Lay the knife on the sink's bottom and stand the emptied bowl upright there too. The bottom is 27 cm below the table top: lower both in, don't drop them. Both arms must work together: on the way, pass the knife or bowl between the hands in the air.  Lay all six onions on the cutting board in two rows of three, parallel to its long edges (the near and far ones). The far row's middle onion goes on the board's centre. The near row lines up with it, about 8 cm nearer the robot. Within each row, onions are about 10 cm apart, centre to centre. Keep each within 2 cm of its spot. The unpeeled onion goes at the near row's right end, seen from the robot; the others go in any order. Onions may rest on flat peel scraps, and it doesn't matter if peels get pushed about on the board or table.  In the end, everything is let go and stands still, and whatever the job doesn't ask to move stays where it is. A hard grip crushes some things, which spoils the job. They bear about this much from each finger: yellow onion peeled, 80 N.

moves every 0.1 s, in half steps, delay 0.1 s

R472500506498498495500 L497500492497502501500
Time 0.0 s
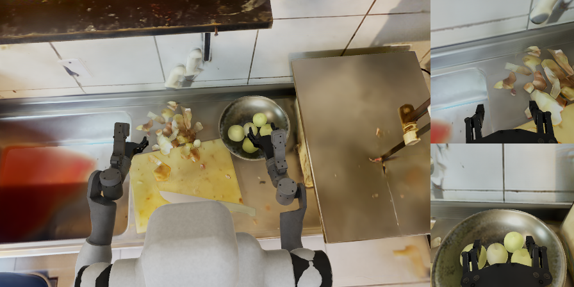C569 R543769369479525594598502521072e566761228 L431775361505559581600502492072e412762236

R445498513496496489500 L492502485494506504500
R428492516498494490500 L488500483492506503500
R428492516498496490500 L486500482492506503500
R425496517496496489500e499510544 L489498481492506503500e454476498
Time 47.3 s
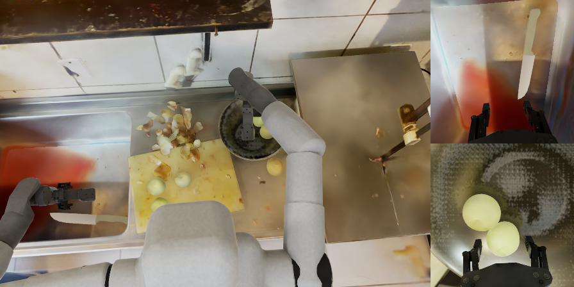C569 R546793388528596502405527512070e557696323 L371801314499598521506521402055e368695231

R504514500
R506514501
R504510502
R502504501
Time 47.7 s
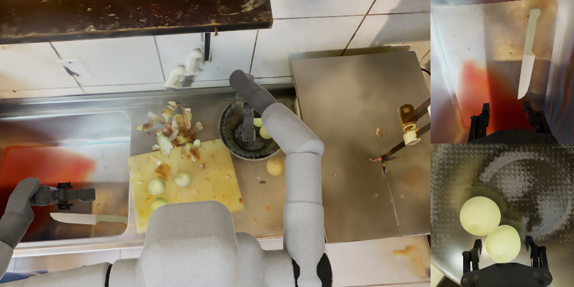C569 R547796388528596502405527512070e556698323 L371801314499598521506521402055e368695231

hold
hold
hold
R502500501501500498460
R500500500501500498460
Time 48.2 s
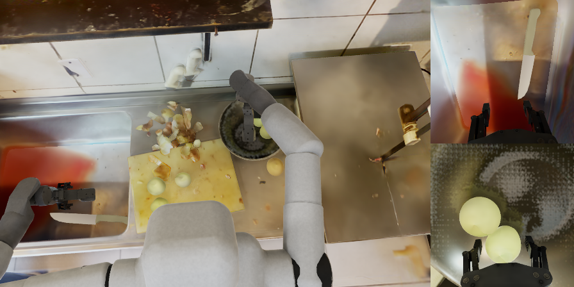C569 R547796388528596502405528512065e556698323 L371801314499598521506521402055e368695231

R500500500501500498460
R500500500500500500460
R502498501500500500460
R502498501500500500460
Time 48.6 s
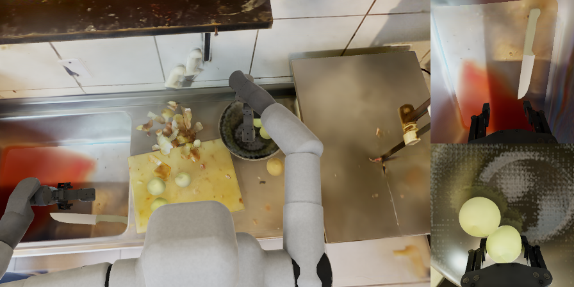C569 R547796388528596502405528512053e556698323 L371801314499598521506521402055e368695231

R489462499
R479426498
R467398504
R464390500
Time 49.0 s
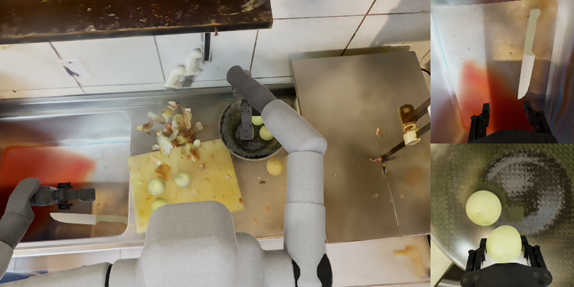C569 R544787387529596501405529512053e557692323 L371801314499598521506521402055e368695231

R459412489503502504490
R456438476503506504490
R456468458501508503490
R455484451502508505490e501448489
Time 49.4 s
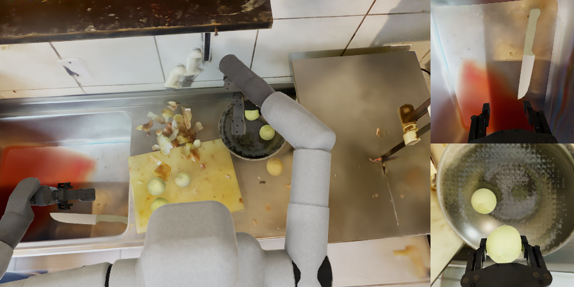C569 R536771383528596501405527516053e558682322 L371801314499598521506521402055e368695231

R457496443500508504490e498450490
R466496447502508501490
R458502444500508504490
R458502444500508504490
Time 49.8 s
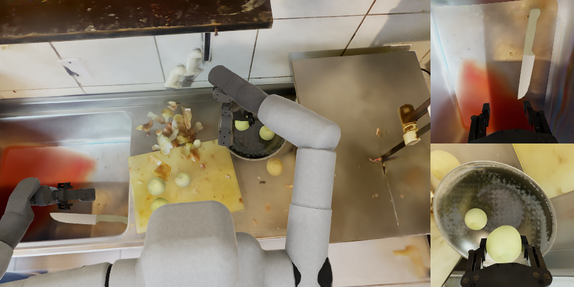C569 R527771372525597500406524523053e559674320 L371801314499598521506521402055e368695231

R456500445500510504490
R455500442500510504490e490472493
R455500442500508504490e487472491
R459500447501508503490
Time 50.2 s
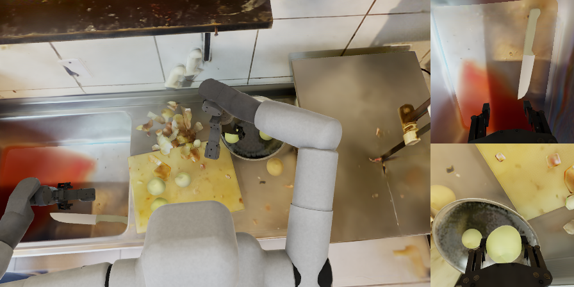C569 R517771359522598498407521531053e558670319 L371801314499598521506521402055e368695231

R458502444500508504490
R455502442500508504490
R455502442500508504490
R452502443500508504490
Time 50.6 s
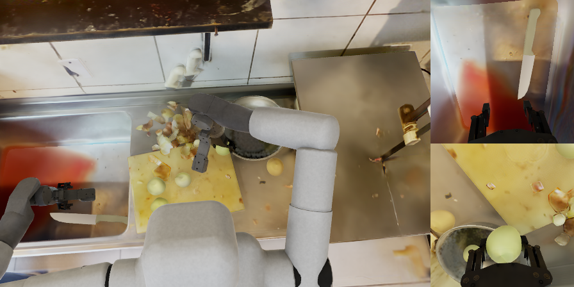C569 R510772349519598497409519537053e556667318 L371801314499598521506521402055e368695231

R452502443500508504490
R452502443500508504490
R455502442500508504490
R455502442499508506490e478488496
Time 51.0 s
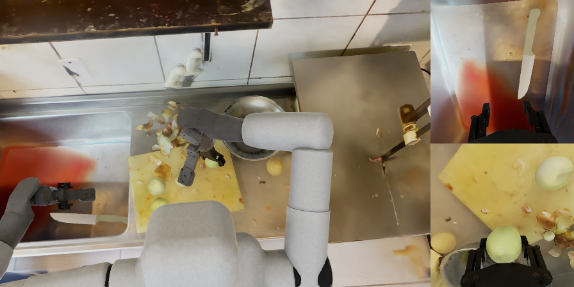C569 R501773337517599496412517544053e553666318 L371801314499598521506521402055e368695231

R453502441499508506490e476488495
R458500446503508504490
R455502442500508504490
R454502440500508504490
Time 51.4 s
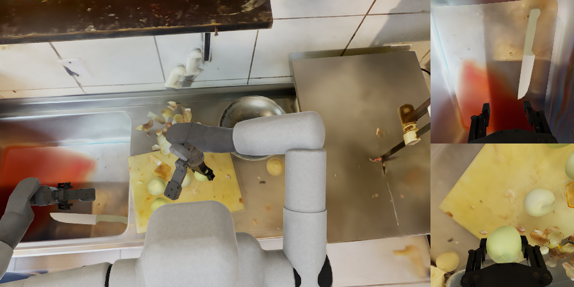C569 R492774326513599496415513551053e549665317 L371801314499598521506521402055e368695231

R456506440500510504490
R457508439500508504490
R461522443500508504490e482540514
R464534447498506504490e485554517
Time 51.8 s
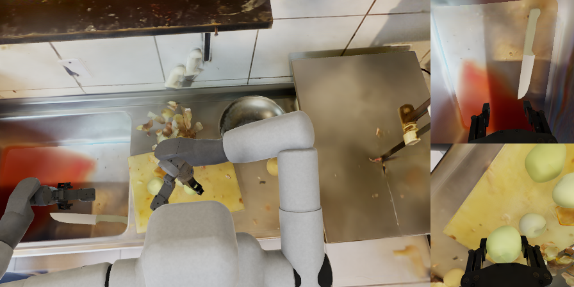C569 R484775315510599496419510557053e544667317 L371801314499598521506521402055e368695231

R475546456496504505490
R487548471
R497542483
R499524488e503538508
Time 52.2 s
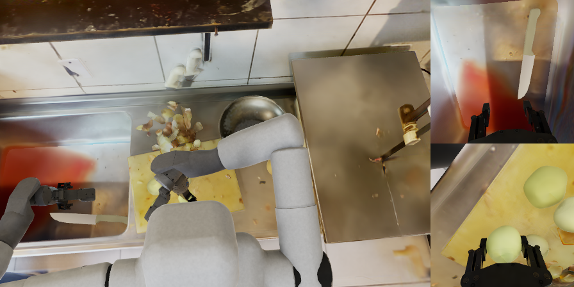C569 R480784308508600495420509559053e542676320 L371801314499598521506521402055e368695231

R500520496e509540509
R496522494
R500520496
R501518498
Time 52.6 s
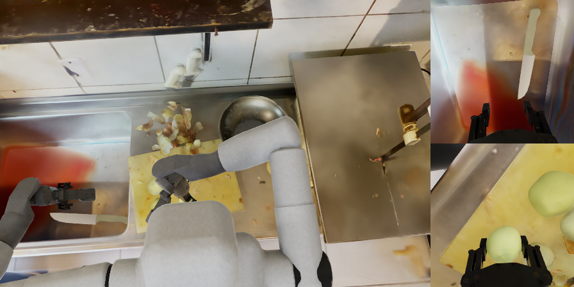C569 R480789307508600495420509559053e542683321 L371801314499598521506521402055e368695231

R501516498e506528505
R501516498e509532504
R496514494
R497512496
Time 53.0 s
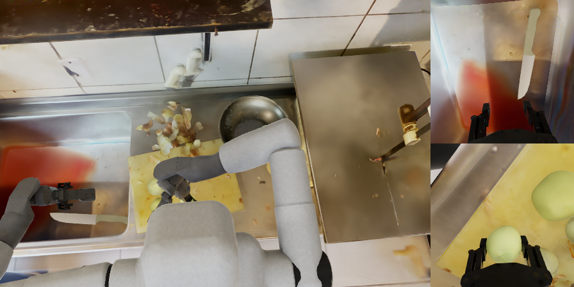C569 R481792307508600495420510559053e543687322 L371801314499598521506521402055e368695231

R498508499
hold
hold
hold
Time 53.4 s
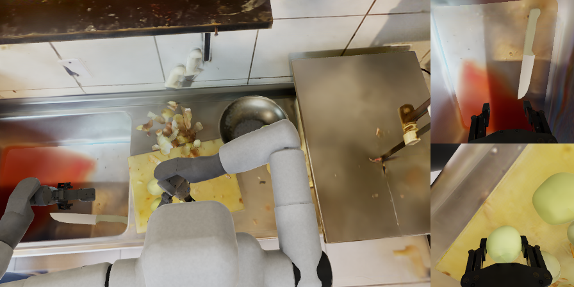C569 R480793307508600495420509559053e543688322 L371801314499598521506521402055e368695231

hold
R500500500500502500519
R500500500500502500519
R498500499500500500517
R498500499500500500505
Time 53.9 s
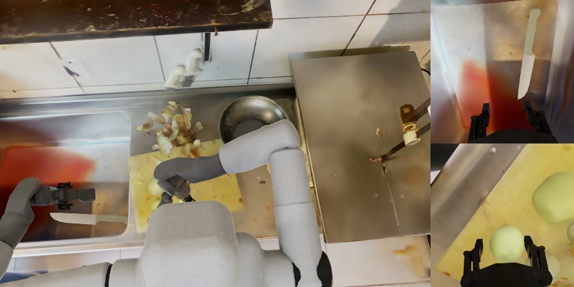C569 R480793307508600495420509560069e543688322 L371801314499598521506521402055e368695231

hold
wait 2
R496464503
R496428505
R501414521504504500500
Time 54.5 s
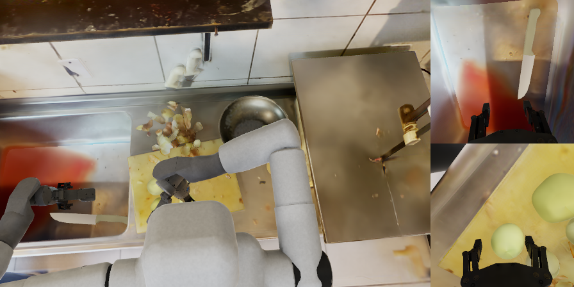C569 R480789306508599494420510559070e543686322 L371801314499598521506521402055e368695231

R514418531505510498500
R528446543505514498500
R538472550506518496500
R550492549507520495500
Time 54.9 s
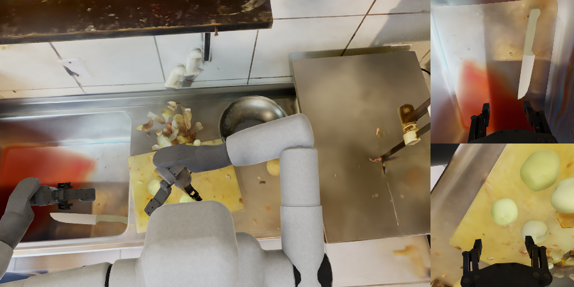C569 R484776313509600496425509566070e549677321 L371801314499598521506521402055e368695231

R551498550507520495500
R551502550505520494500
R550502552508522493500
R552500552508522493500e520478492
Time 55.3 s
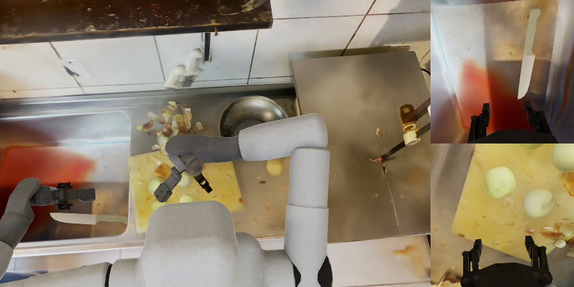C569 R493775322513599499436509576070e555674320 L371801314499598521506521402055e368695231

R550500552507520495500e520474492
R553500555507520495500
R553500551507522495500
R553500551508522493500
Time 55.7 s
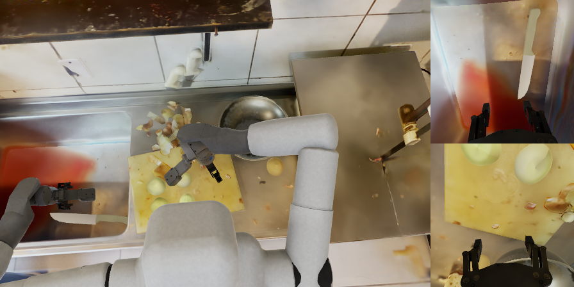C569 R504776332517599501449508585070e560671319 L371801314499598521506521402055e368695231

R550500552507520495500
R550502552507522495500
R553502551505522494500e507486495
R551502550505520494500e503484495
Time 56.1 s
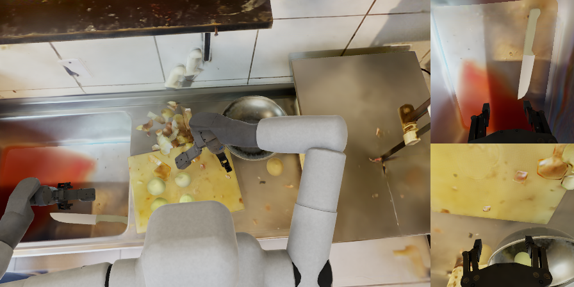C569 R513776342521598503463505593070e564671318 L371801314499598521506521402055e368695231

R553498555508520493500
R551500550508522493500
R552500548508522493500
R552502548505520494500
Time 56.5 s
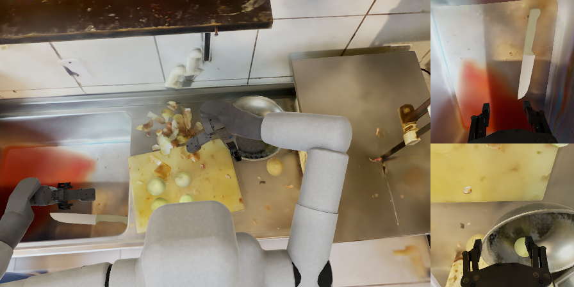C569 R523776352526596504477502597071e565670318 L371801314499598521506521402055e368695231

R552502548505522494500
R556502550507522495500
R554502549507522495500
R542502536504518495500
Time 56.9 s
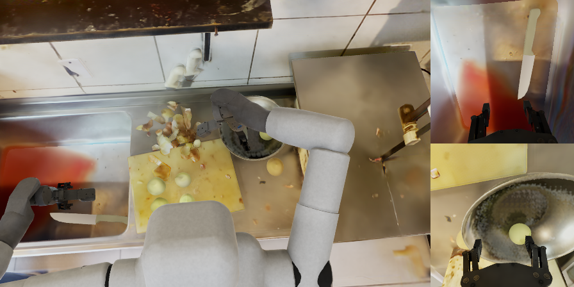C569 R533776362530595505492498600071e566671318 L371801314499598521506521402055e368695231

R534502530504514495500
R533502527504512495500
R530502526502510496500
R523502520502510496500
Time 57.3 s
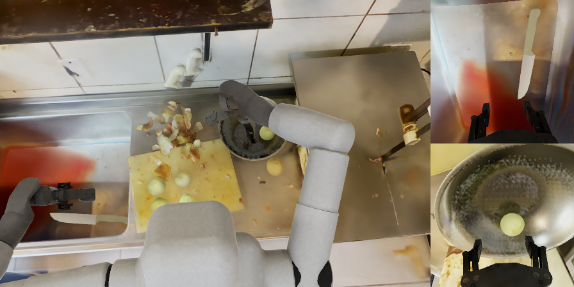C569 R540776368533594504502495600071e566673319 L371801314499598521506521402055e368695231

R519502516502508496500
R516502512
R514502512501504498500
R513500511503504499500
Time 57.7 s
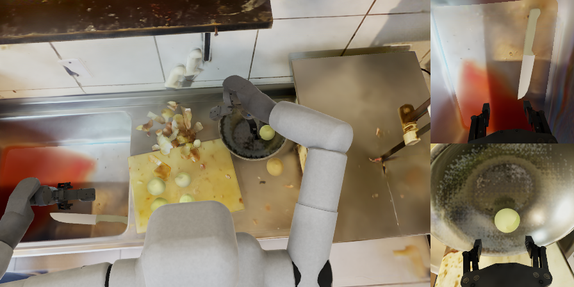C569 R544776372535594503507494600071e565674319 L371801314499598521506521402055e368695231

R513500509501504498500
R515500510501506498500
R510502507
R504502502
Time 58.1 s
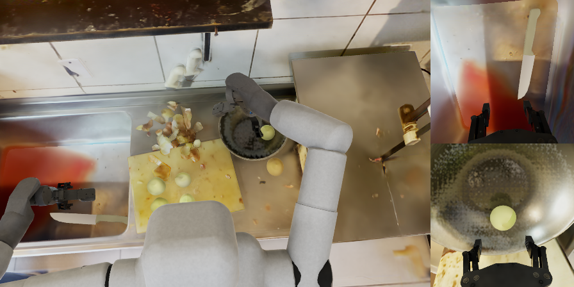C569 R546776374536593503510492599071e565675319 L371801314499598521506521402055e368695231

hold
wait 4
R513528502
R522554504
R525562499
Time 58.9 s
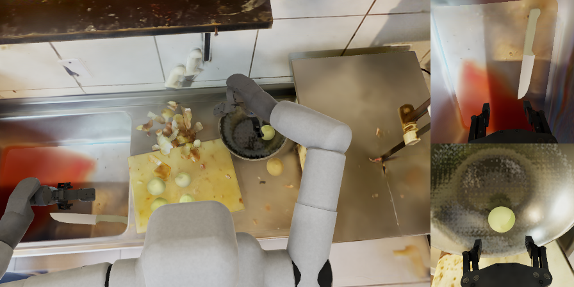C569 R548782374536593504510492599071e566677320 L371801314499598521506521402055e368695231

R516538499
R512530499
R512528503e515532501
R513530502e517536502
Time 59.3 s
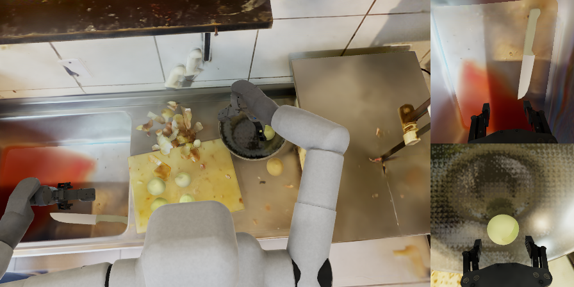C569 R551788375537593504510492599071e567682321 L371801314499598521506521402055e368695231

R506528496
R505520498
R504514502
R505514503
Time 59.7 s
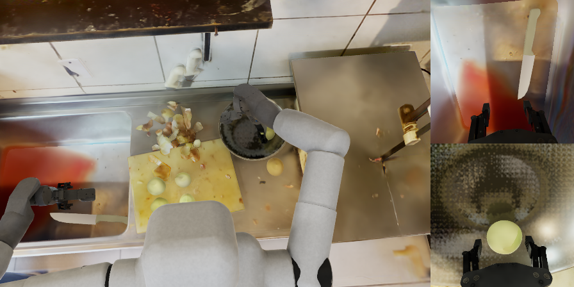C569 R553793374536593503510493599071e569687321 L371801314499598521506521402055e368695231

R505514503
R504514502
R504510502
R502506501
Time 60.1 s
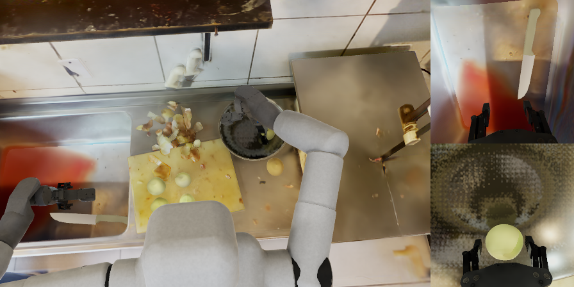C569 R554796374536593503510493599071e569689321 L371801314499598521506521402055e368695231

Re507510499
hold
hold
hold
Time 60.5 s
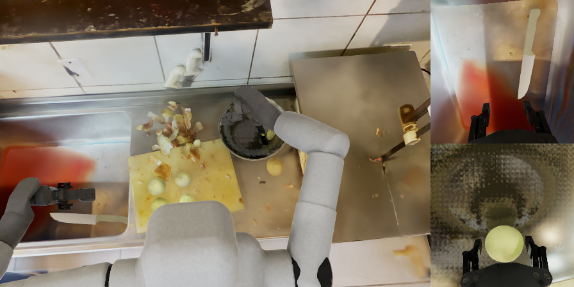C569 R554797375536593503510493599071e570691321 L371801314499598521506521402055e368695231

hold
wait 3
R500500500501500498460
R500500500501500498460
R497500501500500500460
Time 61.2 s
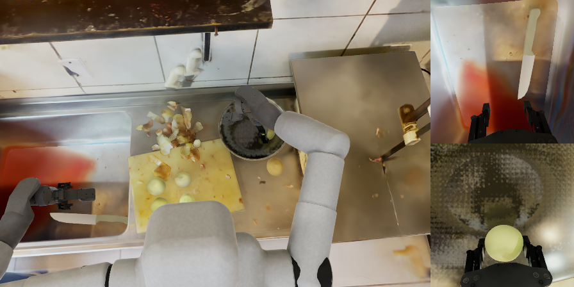C569 R554796375536593503511492599058e570691321 L371801314499598521506521402055e368695231

R497500501500500500460
R498500499500500500460
R498500499500500500460
R487466498
